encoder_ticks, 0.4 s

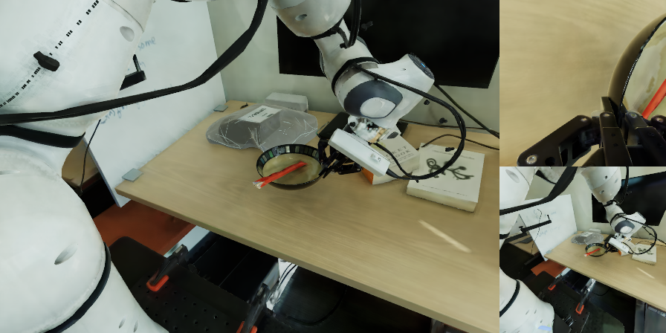R joints -12 44 -7 -99 41 123 -54, 593 -82 88, -7 52 -85, -10 85 52, 8. Camera -35 -304 602, 65 48 -58, 52 -85 -12
1916,2552,1972,920,2510,3444,1437,8

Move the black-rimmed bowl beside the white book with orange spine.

1854,2661,1962,1097,2475,3362,1427,0
